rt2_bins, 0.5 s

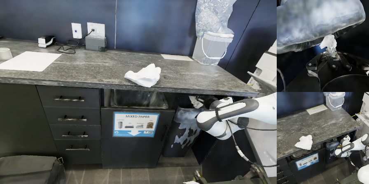R 721 -151 -139, 94 2 -33, 8 95 30, 27. Camera 11 394 344, 83 -14 -54, -9 -99 12

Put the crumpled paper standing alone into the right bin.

0 141 132 129 134 120 122 254
